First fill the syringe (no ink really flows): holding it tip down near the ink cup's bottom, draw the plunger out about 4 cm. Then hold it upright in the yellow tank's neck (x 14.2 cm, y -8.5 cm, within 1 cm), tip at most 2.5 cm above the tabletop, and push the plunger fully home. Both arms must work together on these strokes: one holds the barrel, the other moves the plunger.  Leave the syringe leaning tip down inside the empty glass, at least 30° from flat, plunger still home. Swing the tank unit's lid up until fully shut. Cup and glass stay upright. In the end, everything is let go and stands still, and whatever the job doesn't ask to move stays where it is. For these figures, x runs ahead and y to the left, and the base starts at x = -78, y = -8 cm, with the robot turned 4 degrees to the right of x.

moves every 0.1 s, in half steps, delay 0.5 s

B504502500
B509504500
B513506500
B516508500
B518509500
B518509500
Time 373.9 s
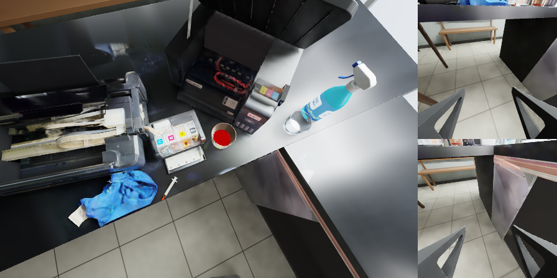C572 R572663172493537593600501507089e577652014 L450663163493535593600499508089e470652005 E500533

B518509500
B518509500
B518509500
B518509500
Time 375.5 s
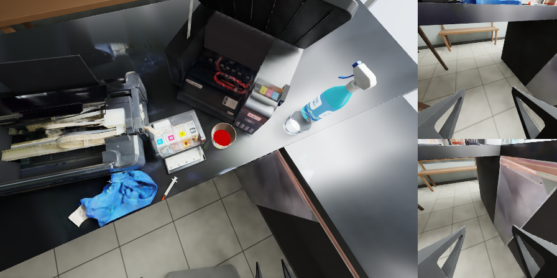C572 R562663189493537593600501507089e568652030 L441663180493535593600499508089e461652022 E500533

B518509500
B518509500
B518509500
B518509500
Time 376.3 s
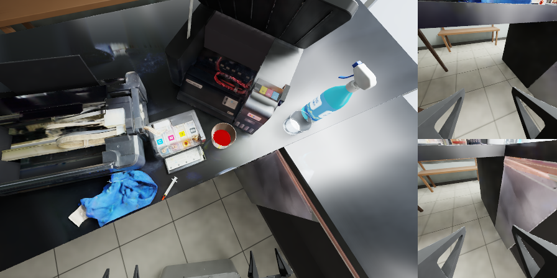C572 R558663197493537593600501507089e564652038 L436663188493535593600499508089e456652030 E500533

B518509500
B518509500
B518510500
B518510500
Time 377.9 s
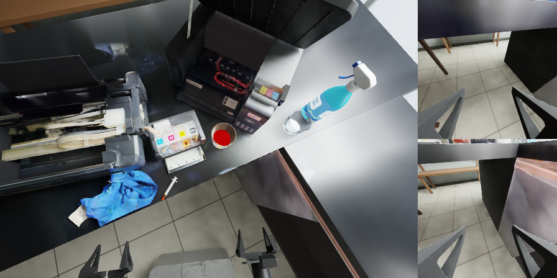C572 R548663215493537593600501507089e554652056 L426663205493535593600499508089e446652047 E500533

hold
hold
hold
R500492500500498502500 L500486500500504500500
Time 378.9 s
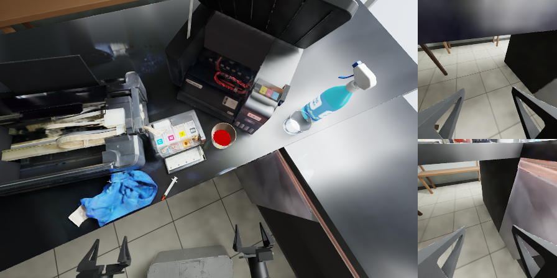C572 R545663218492537592600502508089e553653059 L426661208495535593600498506089e442652051 E500533

R502406504501480510495e563510545 L504384506506528502493
R500408506501478510492 L515398515502524502489
R500408506499478510494 L526410522498520504493e418508578
R499412514499478510491 L544428533494514504489e431510597
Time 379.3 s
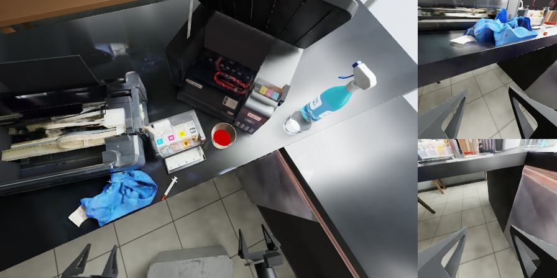C572 R545650217478538590598510520079e559653063 L426642208512533594599498488073e430653054 E500533

R494414522501478512495 L549442540491510507493
R496428530501480510492e570500583 L557458544489506507490
R499440534501482508495e598486578 L561472547485506509494e298420623
R502460528500484504500 L555486542481504511500e296404627
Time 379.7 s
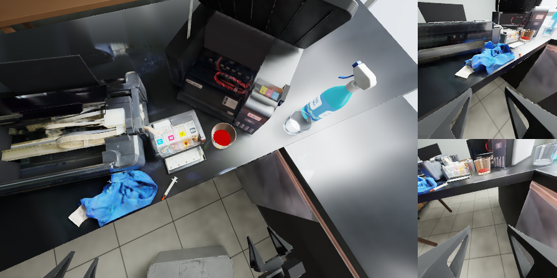C572 R545631218460537584591519535067e570656074 L429621211528534590596498471057e413654066 E500533

R503462536498484504495e595474569 L566490551475502512494e309396666
R499460546497484510494e592470577 L574490560469502516494e324386703
R497464542497484508500e585466571 L566494557469500518500e341378701
R504462554500482506495e580464584 L568498561462498521495e371378727
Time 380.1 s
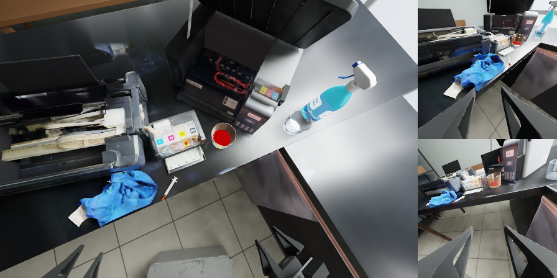C572 R543618222447532578584526547057e579656086 L436615216530537588595498468045e399652080 E500533

R501462564501480508495 L575502568454498525495e393366755
R498472552502484506500 L565504563454498525500e402360741
R500468554501486508495e562438559 L575506570446498530500e375268771
R494464558499482512495e571424567 L583508576437496533500e339112829
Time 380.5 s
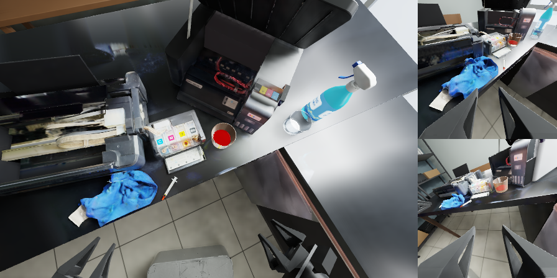C572 R542612229435531570576533556050e596651100 L447612222533544584594496466038e381644097 E500533

R496478550495484508500e574424560 L571514574439494536500e348098817
R515460565500488504494e564434579 L568530583429492541491e370048845
R503442562501482508494e557448597 L567554593418488548491e400020864
R496458552498486506500e558466587 L549578592418484550500e414034849
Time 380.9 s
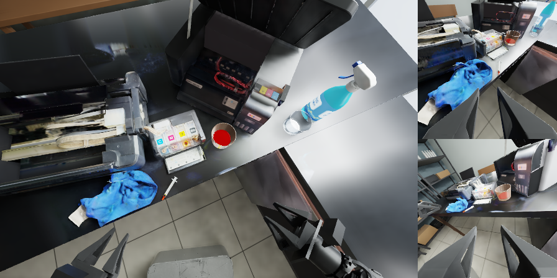C572 R540607238425525561565538565043e607642113 L455611226535550579593493463034e374635112 E500533

R506452557499488508495e561474593 L535610595416480554500e431064836
R504462532502490506495e569490573 L511626591420476554500e435092812
R510482521e566514557 L489640587426474555500e436122788
R511484515e561530543 L470646584430470557500e440146762
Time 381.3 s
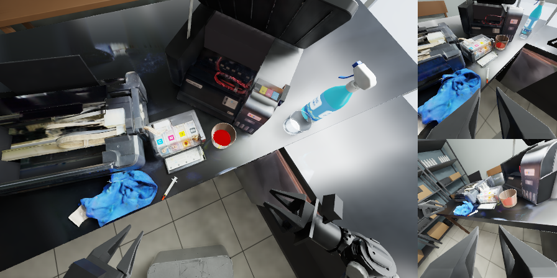C572 R540604249417522550555544571035e614628122 L468600229542553574589491456024e371620126 E500533

R496508500e562526529 L452638579434468555500e442154738
R506516498e551522522 L434618577438466555500e444156714
R508506505e541518519 L418592578444464556500e447156695
R498498522500492502500e525504544 L414584582444462556500e460160686
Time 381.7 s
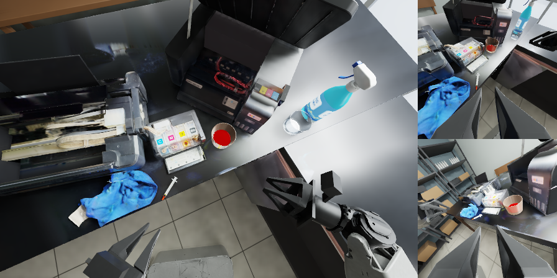C572 R540597255414519547550545574030e620618130 L477599231545558568587488452025e369609139 E500533

R496490532500488506500 L407568583446462554500e467162670
R505470546499490508495 L399560585452460553500e473176652
R506468533502496504495e517472539 L391548584456460551500e474192632
R501480514e527468520 L386542582460460549500e475212614
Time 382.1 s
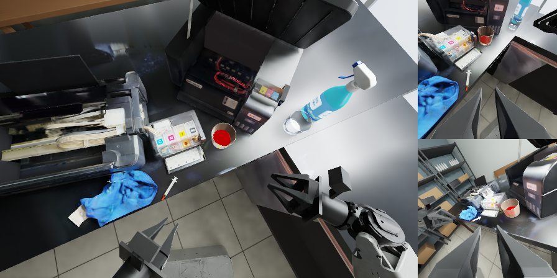C572 R539599255413519545548546575030e624617135 L484610231546564562585487450025e368606149 E500533

R503480512500496502500 L384548578465460545500e479242599
R508480523498494504500 L386552574469462542500e482272583
R504476530500494506500 L388548572473464538500e485302569
R500474526500496506500e510478533 L395544568479466535500e488330555
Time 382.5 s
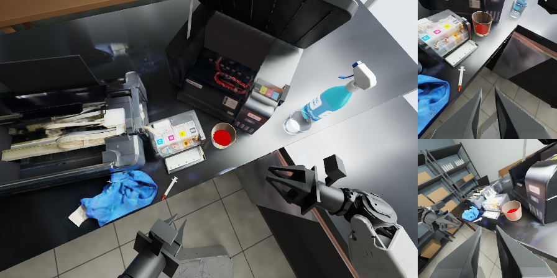C572 R538597261409516539542547578025e625616141 L487614233543571556586488450025e367598158 E500533

R501482518e516474525 L403538561484470529500e491358543
R505482514500498502500 L416532554488474523500e493388534
R513474517502498502500 L430526547493478517500e496418524
R507478519502498504500 L451518538495484512500e499450518
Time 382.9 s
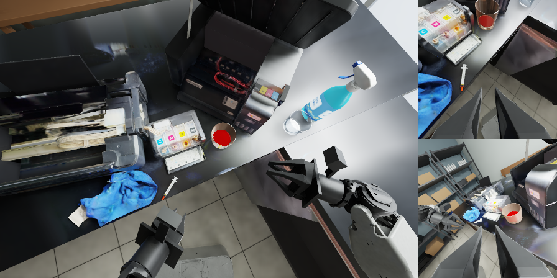C572 R539595264408514535538549579025e626613145 L484619236534578552589491455025e366585165 E500533

R503484516500496504500 L474510526500492506500e501480510
R503488510e515478515 L495502512
R504490506e519480509 L502506500
R506486502 L502506498
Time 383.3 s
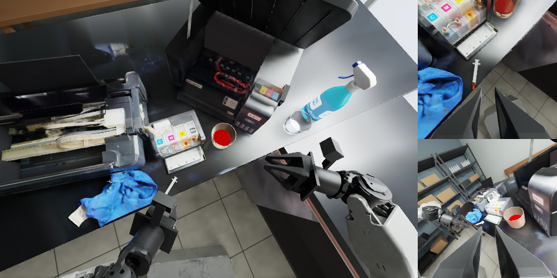C572 R538593267406513532534549580025e625611150 L474625241521584550593498464025e365574168 E500533

R514484505 L502504498
R510486505 L502504498
R506490502 L502506498
R506494502 L502504498
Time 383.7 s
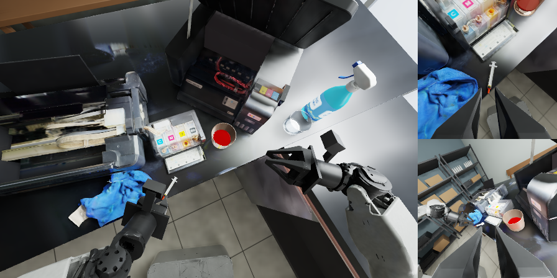C572 R536594268405512529531551580025e624610152 L471625244518584551595500468025e365570169 E500533

L500506498
L500506500
L500506500
L500504500
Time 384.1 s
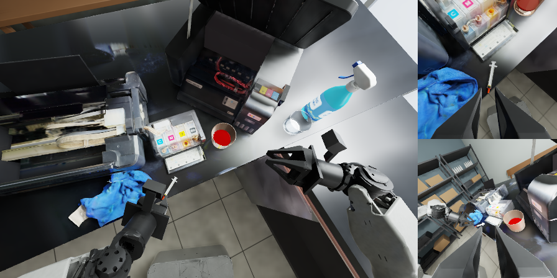C572 R538592269405512530532550580025e625609152 L471625244518584551595500468025e365570169 E500533

L500504500
L500504500
hold
hold
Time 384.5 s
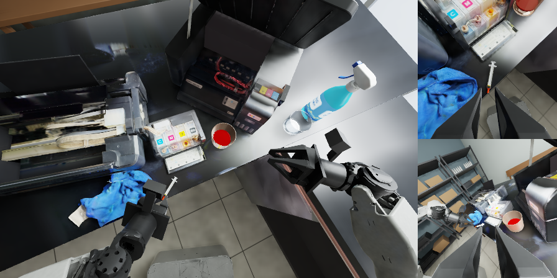C572 R538592269405512531532551580025e626608152 L472625244518584550594499467025e365570169 E500533

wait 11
L500506500
L500508502
L502514504
L504516506
L504514504
L504514504500502500500
L504514506
L500516506
L502516506
L502516506500502500500
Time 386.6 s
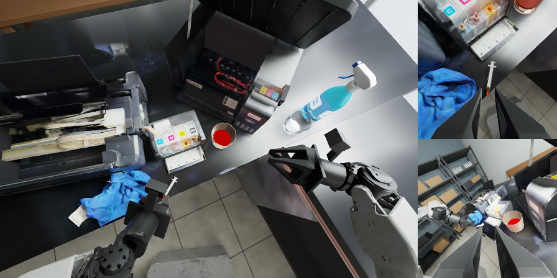C572 R538592269405512531532551580025e626608152 L472627244518585550594499467025e366571170 E500533

L502514506e504520498
L500514504e502520498
L500518500
L500514502
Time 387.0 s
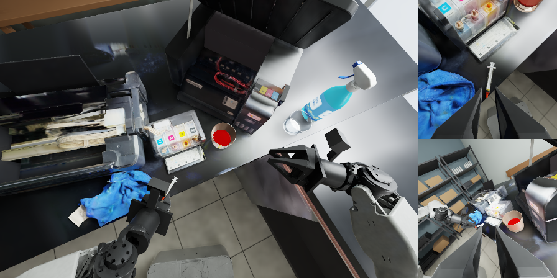C572 R538592269405512531532551580025e626608152 L473629246519584550594499466025e366572170 E500533

L500512502
L500514502
L500514500
L500514502
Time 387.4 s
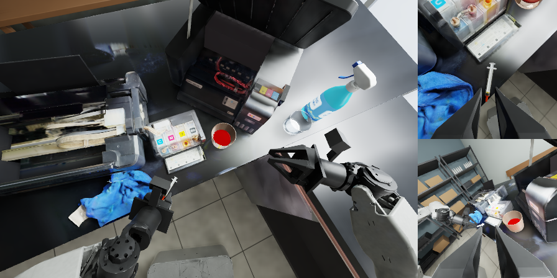C572 R538592269405512531532551580025e626608152 L473632246519584550594499466025e367574170 E500533

L500516502
L500518500
L498522498
L500500500500500500500
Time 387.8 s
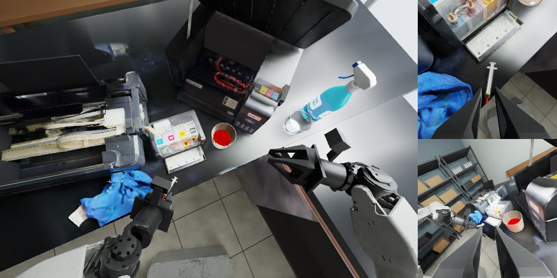C572 R538592269405512531532551580025e626608152 L473633246519584550594499466025e367575170 E500533

hold
hold
hold
hold
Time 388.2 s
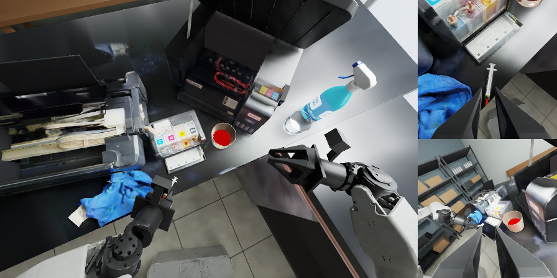C572 R538592269405512531532551580025e626608152 L473633247519584551594500466025e367575170 E500533

hold
L500504500500500500475
L500504500500500500474
L502504498500500500488
L500502500500500500492
L500502500500500500492
L500504500500500500492
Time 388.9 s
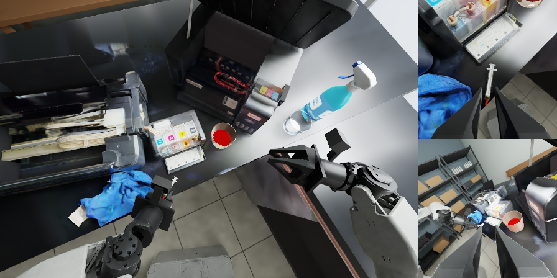C572 R538592269405512531532551580025e626608152 L473633247519584551594500466012e367575170 E500533

hold
L500504500
hold
hold
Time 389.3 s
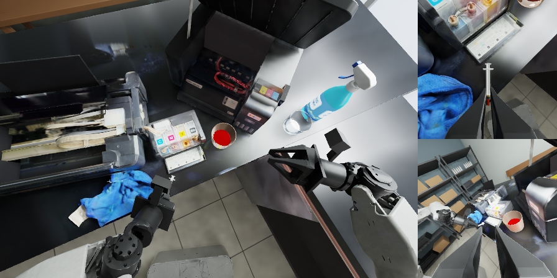C572 R538592269405512531532551580025e626608152 L473633247519584551594500466008e367575170 E500533

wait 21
L500494500502502498492
R498504500 L500486500504502496492
R494506500 L496464500510504495492
R492508501 L494442504517506493492
R488508503e504494504 L495430512521506490492
R486510503e504494506 L501426518523506488492e478502476
R486508505 L522438526525508486492e493514489
R487504507 L540454529527510484492
R488504505 L533484521517508489492
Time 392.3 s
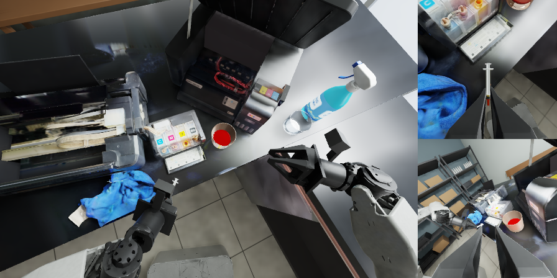C572 R538592269406512531532551580025e626608152 L476627245526580554592497460008e365574168 E500533

R486508503 L538482523517508489492
R484514503 L546468534523508488492
R486512503e500500506 L540470531521508490492
R486510503e500498506 L546474528519508487492
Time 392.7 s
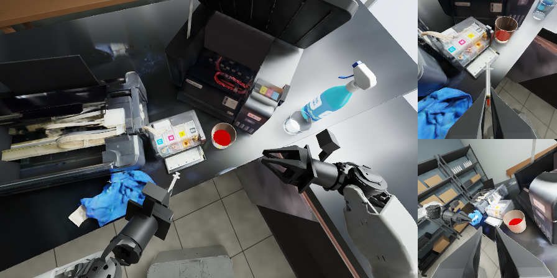C572 R535593269406512531532550580025e626608153 L480614250536567565589495455008e363574166 E500533

R486508505 L549470536525510484492
R492502505 L538478531521508490492e521532512
R488504505 L542488527521508488492e525540510
R482510505 L552494532525510484492
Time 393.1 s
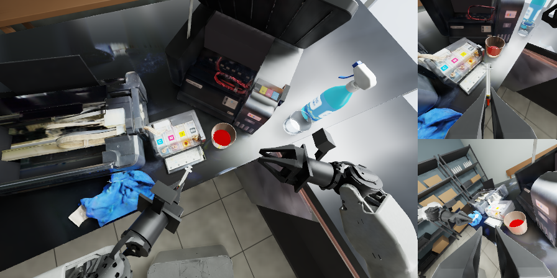C572 R532595269405512530532550580025e625608154 L488610254546556569585494448008e366576169 E500533

R475514506 L559504539527512482492
R478516504 L556508534525512484492
R488512505 L536504525519508489492
R494508504 L527502520515506491492e524536506
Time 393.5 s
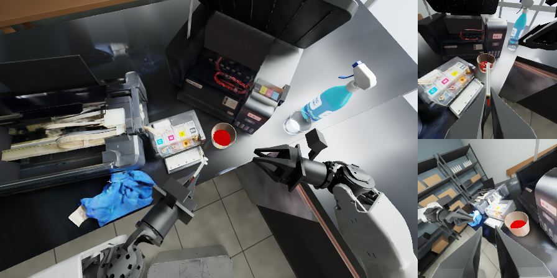C572 R530595270406512531532550580025e624608155 L497603260556539573581494441008e371580172 E500533

R496506506 L527498520515506489492e524536504
R494506504 L523504520513504489492
R494506504 L519506515511502493492
R494508502e502498504 L517502511510502495492
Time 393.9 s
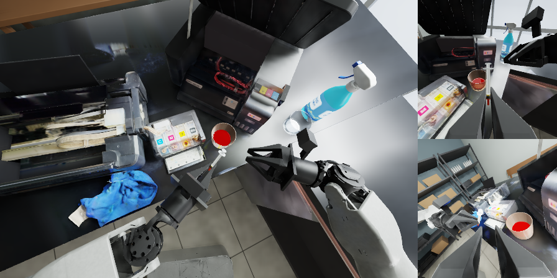C572 R526597270405511530532551580025e622610156 L509604266566519572574497433008e377587175 E500533

R496506502e504496502 L509500509506502498492
L505502510504500498492
R502500504 L505498510506500496492
R502500504 L507498513508502497492
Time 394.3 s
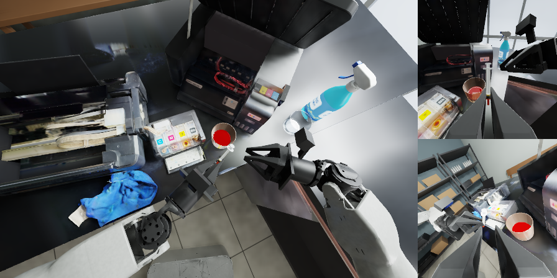C572 R525598271405511530532550580025e621610157 L514603269569509571572498431008e381591176 E500533

R500504502 L511502509508504497492
R498504502 L507502509506502496492
R500504502 L501502508
R500504500 L498502504
